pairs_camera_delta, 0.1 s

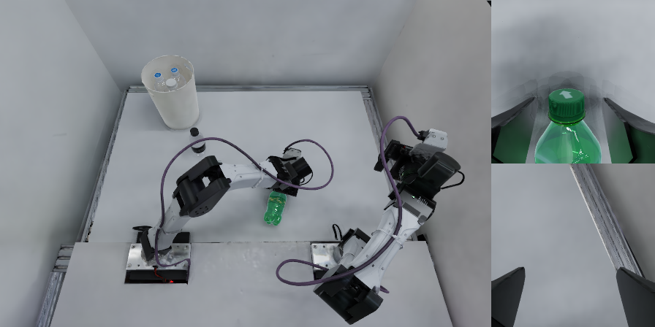R 447 -12 796, 26 -58 77, 95 29 -10, 88. L 133 87 1010, 15 1 99, 96 25 -15, 64. Camera 956, 0 -48 -88

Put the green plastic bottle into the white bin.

R: position x=+0 y=+0 z=+0 grip=+1 | L: position x=-2 y=-3 z=+4 rotation rx=+0.3 ry=-0.2 rz=+0.8 grip=-1
